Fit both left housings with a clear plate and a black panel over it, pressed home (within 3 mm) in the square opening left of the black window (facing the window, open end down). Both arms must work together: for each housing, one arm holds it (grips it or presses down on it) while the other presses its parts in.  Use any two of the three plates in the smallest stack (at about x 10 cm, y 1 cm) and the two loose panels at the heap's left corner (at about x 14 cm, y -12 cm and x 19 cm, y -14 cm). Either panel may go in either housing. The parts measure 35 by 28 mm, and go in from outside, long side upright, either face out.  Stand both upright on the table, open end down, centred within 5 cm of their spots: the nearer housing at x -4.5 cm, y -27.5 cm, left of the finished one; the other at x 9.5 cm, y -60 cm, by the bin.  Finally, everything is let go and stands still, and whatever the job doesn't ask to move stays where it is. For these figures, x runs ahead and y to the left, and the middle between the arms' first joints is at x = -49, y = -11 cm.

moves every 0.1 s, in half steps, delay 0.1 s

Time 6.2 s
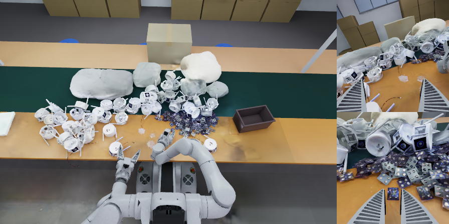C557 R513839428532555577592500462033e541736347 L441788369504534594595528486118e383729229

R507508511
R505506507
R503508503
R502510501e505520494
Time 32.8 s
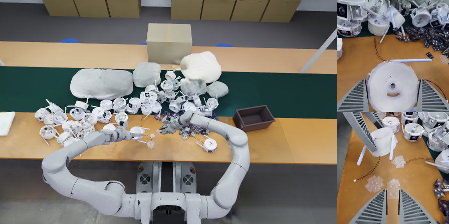C557 R489813412441580509512497599025e594724343 L445816411542577547588476460109e381692313

R510464498501488506500 L522492518516532500490e504512514
R511466496502488504500 L521492515517532498490e503516513
R509466495502486504500 L522500505515532497490
R509466495502486504500 L520498504517530498490
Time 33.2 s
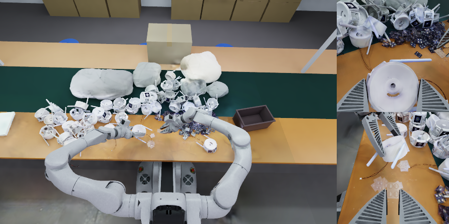C557 R491807410438578503502498600025e596722342 L450814413555571544575481437109e383694316

R507466495501488506500 L524494502520530498490
R506466492499488504500 L526492500521530496490
R506466492499488504500 L527492496521530496490
R503464493499488504500 L526494493522530495490
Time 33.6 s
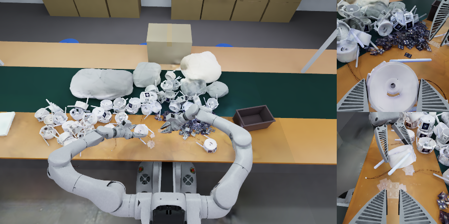C557 R492801407435576496493499600025e596721342 L455812413565564541559491420109e384698319

R499464492499488504500 L527496489522530495490
R498462490501486506500 L527498483522528495490
R496460492501486506500 L528498479523528493490
R496460492499486504500 L529498474523528493490
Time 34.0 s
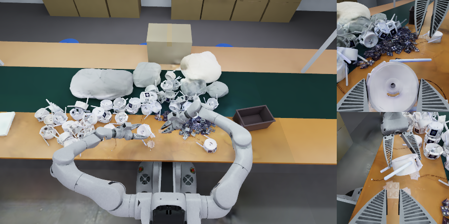C557 R493796404434574488483500599025e596720343 L461810410576554536541503409109e385703323

R496460492499486504500 L528500471523528493490
R495462491501488506500 L530498470525528492490
R493468492502490504500 L529500467525528492490
R491474492500490503500 L529504467523528493490
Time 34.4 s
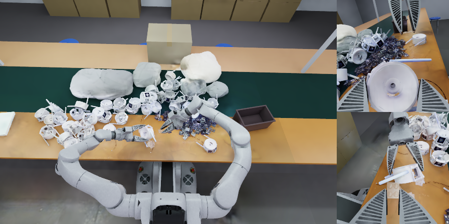C557 R493790401434572481474501597025e594719344 L466809405585544529523519405109e388711328

R487482494500492503500 L529504467523528493490
R483490496500494503500 L531502466523528493490
R483500496e491490505 L528504466521526494490
R483504496e495488503 L523504472518522494490
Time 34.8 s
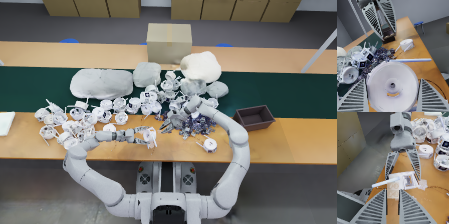C557 R491790399434572478470502595025e592719345 L471808399592535519507535406109e393719333

R482498500 L519504477517518495490
R486494501 L513502484510512498490
R489498501 L510502488507510498490e503524497
R487500500 L512498492508508496490e501524496
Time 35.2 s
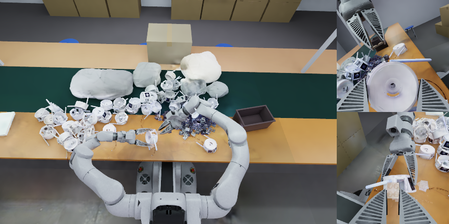C557 R489790399434572478469501595025e591718346 L475807397594531513498544410109e397726336

R487502500 L504512483504508498490
R488502498 L507504485506510499490
R490502497 L510496490508508496490
R490504497e499490502 L510498490508508496490e503522497
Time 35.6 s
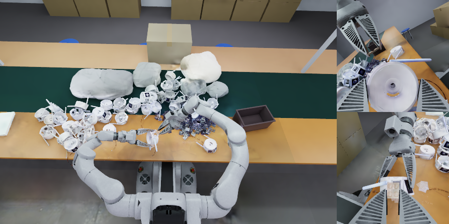C557 R488791399434572478469501595025e590718346 L476808395595530509494547412109e398730336

R491502498e499488502 L509500492506506499490e498520493
R491490505 L499512489
R492490507 L498504499
R493492505
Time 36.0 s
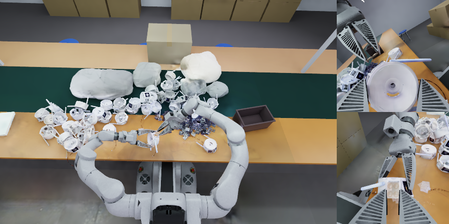C557 R487793398434572478469501595025e590717346 L477808393595529507491549413109e398732336

R495492503
R495492503
R497496503
hold
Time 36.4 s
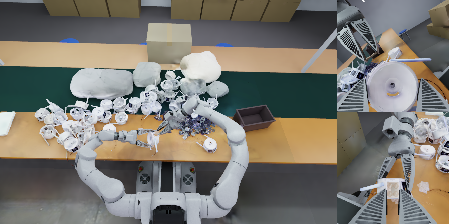C557 R487792399434572478470501595025e590717346 L477808393595529507491549414109e398732336

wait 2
R496502499
R491506495502498501500
R492508494
R497508495
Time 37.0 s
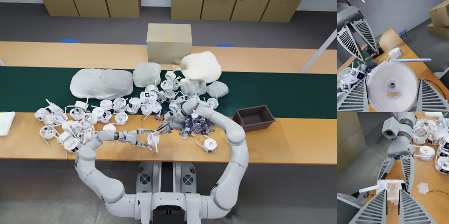C557 R485792399433571479469500595025e590718346 L477808394595529507491549414109e398732336

R498512496
R498516496
R498518496
R497518497
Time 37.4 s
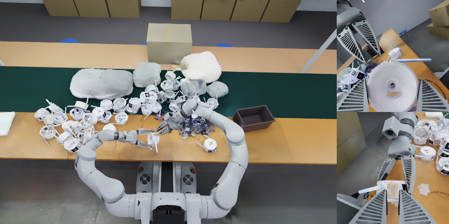C557 R485793398433571478469500595025e589718346 L477808394595529507492549414109e398732336

R500514497
R501514498
R501516498
R501514498e499492502
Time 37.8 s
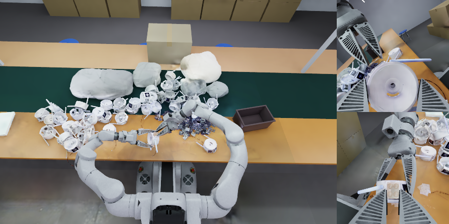C557 R484795398433571478469500595025e589719346 L477808394595529507492549414109e398732336

R503510500e500490500
hold
hold
hold
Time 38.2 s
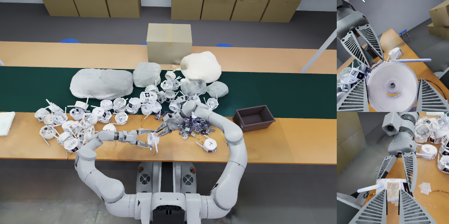C557 R484796398433571478469500595025e589718346 L477809394595529507492549413108e398732336

hold
R501500498500500500514
R501500498500500500509
hold
hold
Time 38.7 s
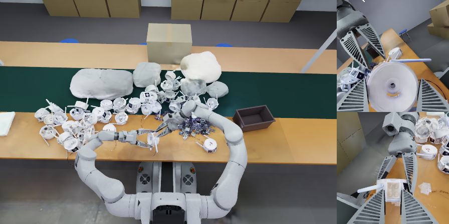C557 R484796398433571478469500595034e589718347 L477808394595529507492549413108e398732336

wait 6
R487490497
R474478491
R479480494
R490486500
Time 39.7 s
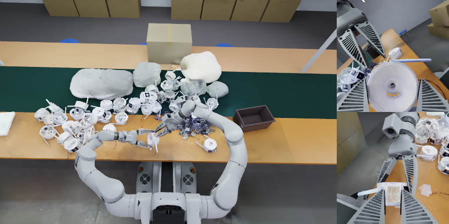C557 R482795397434572478469500595034e588717347 L477808394595529507492549413108e398732336

R494492501499500502466
R494492501499500502467
R494494498500500500488
R494494498
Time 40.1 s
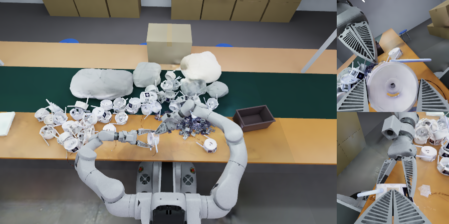C557 R482794397434572478469500595000e588716347 L477808394595529507492549413108e398732336

R496496499
R497496500
R497504500
R497508500
R496512499
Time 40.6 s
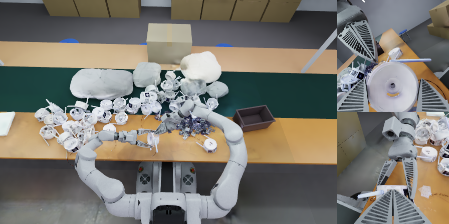C557 R481794397434572478469500595000e588716347 L477808394595529507492549413108e398732336

R496516499
R496516499
R498516499
R498512499
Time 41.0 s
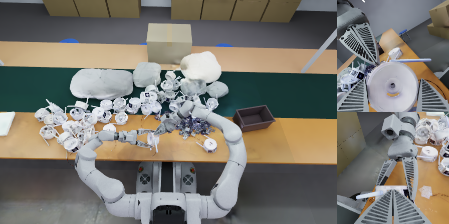C557 R480796396433571478469501595000e587717347 L477808394595529507492549413108e398732336

R500510500
R515490504
R525474507
R531474510
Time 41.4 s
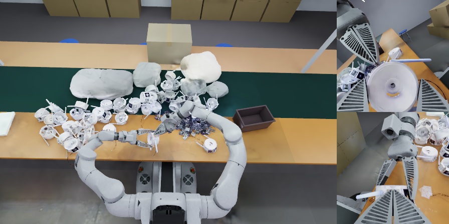C557 R482794397433571478469500595000e588717347 L477808394595529507492549413108e398732336

R526484509
R525490507
R521494506
R518498507
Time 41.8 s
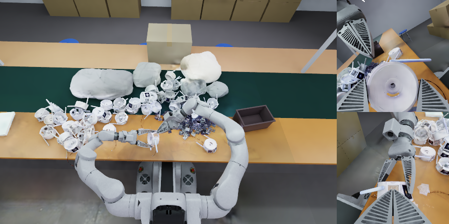C557 R486791398433571478470501595000e590715346 L477808394595529507492549413108e398732336

R516498505
R517498504e504486498
R517500504e504484498
R512496504
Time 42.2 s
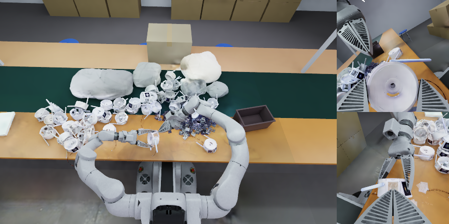C557 R489790400433571478470500595000e590714346 L477808394595529507492549413108e398732336

R509498502
R507504498
R505504497
R505504497
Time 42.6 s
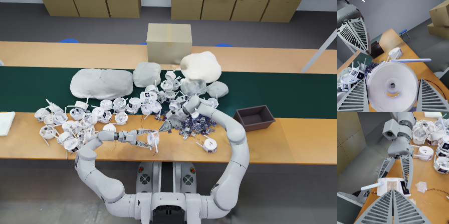C557 R489789400433571479469500595000e590713346 L477808394595529507492549413108e398732336

R505506497
R505506497
R503502497
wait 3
R507512508498514499534
R513522516497530495534
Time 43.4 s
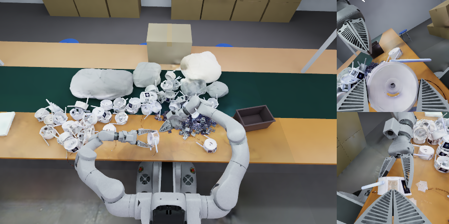C557 R490791400433571480472501596012e592713345 L477808394595529507492549413108e398732336

R518526519495538493522
R518522519498536493500
R519524521498536493500
R518524519498536493500
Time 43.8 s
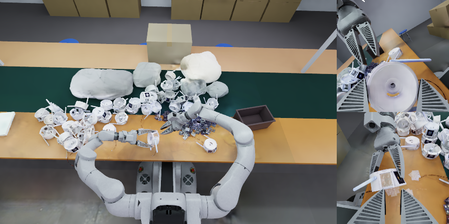C557 R492796404433574496498504600033e599710341 L477808394595529507492549413108e398732336

R520526519496536492500
R520526519495536493500
R520526519496536492500
R519528518496536492500
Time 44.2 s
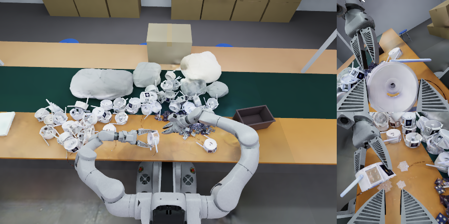C557 R496802407437577511525507597033e602709338 L477808394595529507492549413108e398732336

R516526518496534492500
R515522520498534493500
R515524517498534493500
R516526515495534493500
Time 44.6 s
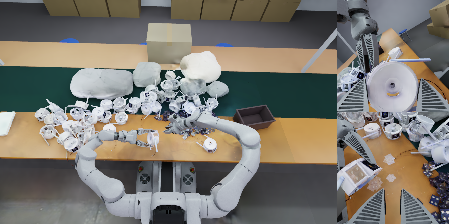C557 R499807411446580524549507587033e603710338 L477808394595529507492549413108e398732336

R516526515495534493500
R513526516496534492500
R511526514496534492500
R511526514498534493500
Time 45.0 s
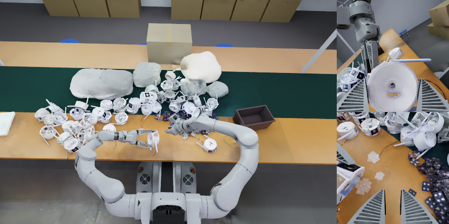C557 R503812414458584534571507570033e601712339 L477808394595529507492549413108e398732336

R510526516498534493500
R509526518498534493500
R508524519498534493500
R509524518497534495500
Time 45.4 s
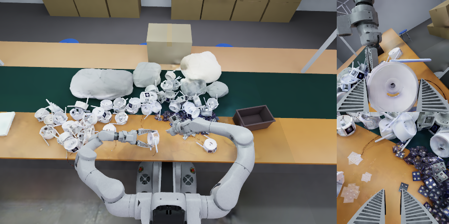C557 R507818418472587541587505549033e597715342 L477808394595529507492549413108e398732336

R509524518497534495500
R510524519498534493500
R505532519498528493500
R501540521498522496500
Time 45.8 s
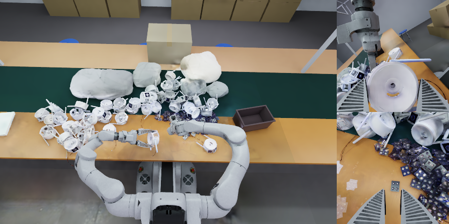C557 R510823421486589544596502527033e591719345 L477808394595529507492549413108e398732336

R495544519498512499500
R492542516
R491534511
R494528511
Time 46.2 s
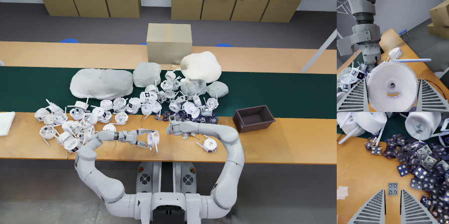C557 R509831425489589544598502522033e585723347 L477808394595529507492549413108e398732336

R498524509e485500506
R498520509e488496506
R494508511
R497508507
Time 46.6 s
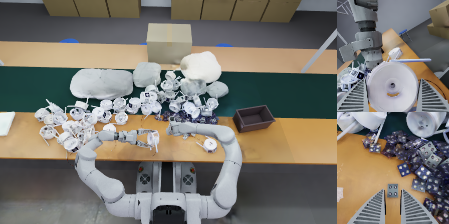C557 R509835426489589544598501522033e583724348 L477808394595529507492549413108e398732336

R499512504
R497514503
R497514503
R499512504
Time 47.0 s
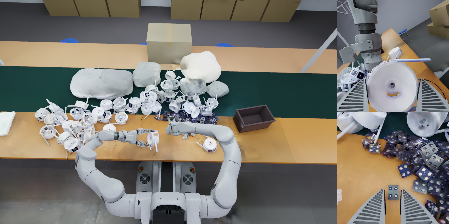C557 R508837427489589544598502522033e582725348 L477808394595529507492549413108e398732336

R499506504
hold
hold
hold
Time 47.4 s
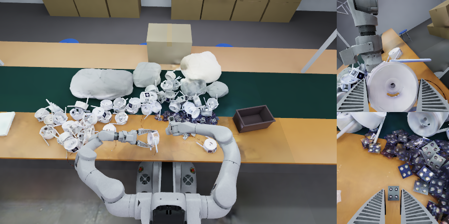C557 R508837427489589544598502522033e581726348 L477808394595529507492549413108e398732336

hold
hold
hold
R500508503
R502512504
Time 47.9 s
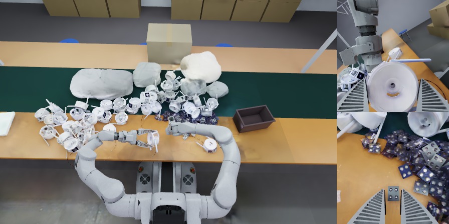C557 R508838428489589544598501522033e581726348 L477808394595529507492549413108e398732336

R502514501
R500510500
R500510500
R500510500
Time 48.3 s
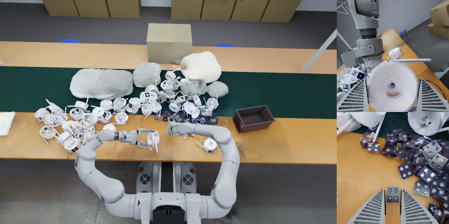C557 R508840428489589544598501522033e580727348 L477808394595529507492549413108e398732336

R500510500
R500506500
R500504500
R500504500
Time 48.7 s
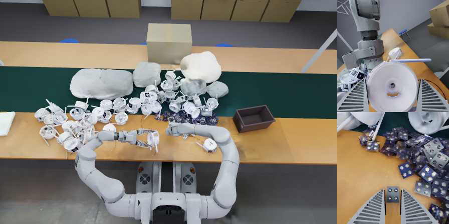C557 R508841428489589544597501522033e580728348 L477808394595529507492549413108e398732336

R500504500
R500504500
hold
hold
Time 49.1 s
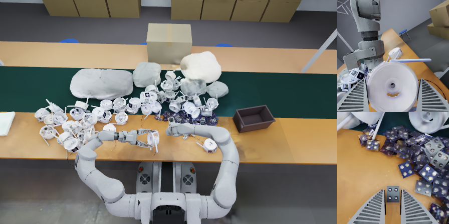C557 R508842428489589544597501522033e580729348 L477808394595529507492549413108e398732336

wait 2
R500502503501500498484
R500502503501500498484
R500502500500500500493
hold
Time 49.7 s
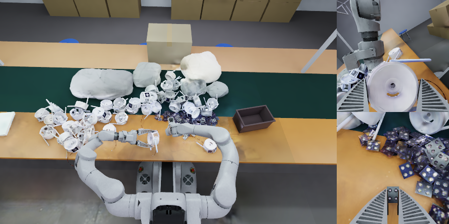C557 R508842428489589544597501523021e580728348 L477808394595529507492549413108e398732336

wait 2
R501488498500498500506
R500474497502496501500
R493460492502484504500
R489452488503472505500
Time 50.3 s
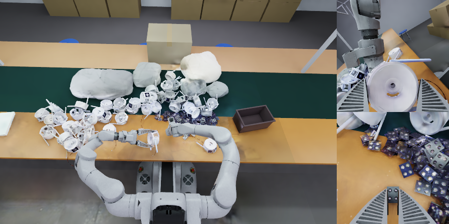C557 R507839427485589544596502528021e583726348 L477808394595529507492549413108e398732336

R491450485503466505500
R490450484505466507500
R490450484505466507500
R490450481503466505500
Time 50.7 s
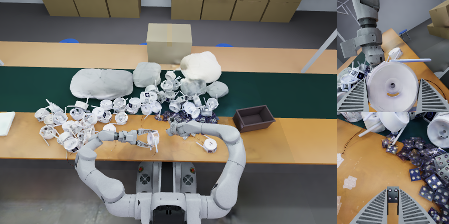C557 R505830423471587541586505551021e590719346 L477808394595529507492549413108e398732336

R490450484503466505500
R490450484505466507500
R491450482505466507500
R491450482502466507500
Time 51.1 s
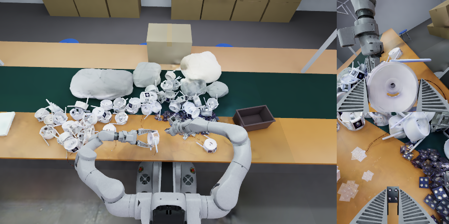C557 R502822418457584534570507571021e596713343 L477808394595529507492549413108e398732336

R490450484502468507500
R490452487505468507500
R491452485505466507500
R489450486505466507500
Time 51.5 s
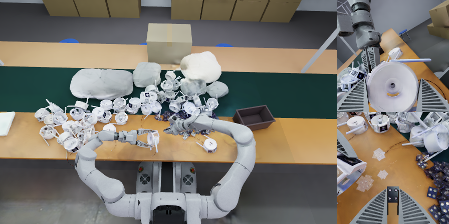C557 R500813413446581522549508587021e599709341 L477808394595529507492549413108e398732336

R489448488505468507500
R487450487505468507500
R487450487505466507500
R487450487505466507500
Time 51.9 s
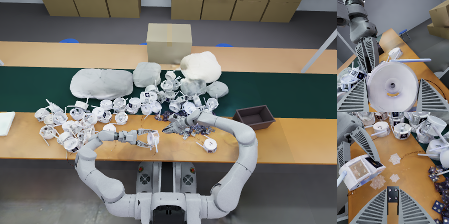C557 R498805409439578510526508596021e600706340 L477808394595529507492549413108e398732336

R486452486507466508500e495502503
R486452486507466508500e492506507
R481450485504466508500
R483452483504466508500
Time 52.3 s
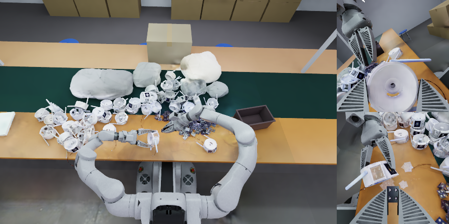C557 R496796405434575496501506600021e598707341 L477808394595529507492549413108e398732336

R481452482505464507500
R481452482505464507500
R476462485505468507500
R474474484505474507500
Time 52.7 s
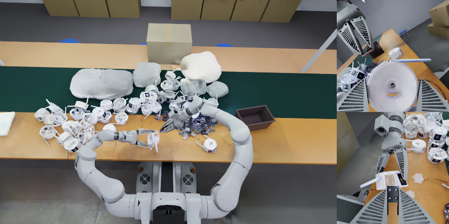C557 R493788401434573482476503597021e593708344 L477808394595529507492549413108e398732336

R473492486503484505500
R475504493500494503500
R480508496
R481504498
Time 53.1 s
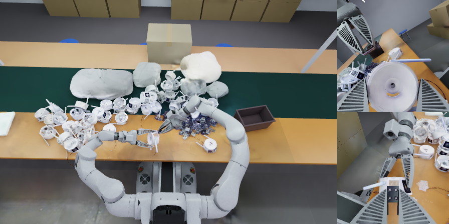C557 R490789399434572477470502595021e590710346 L477808394595529507492549413108e398732336

R484500500
R484498500
R483500499
R483500499
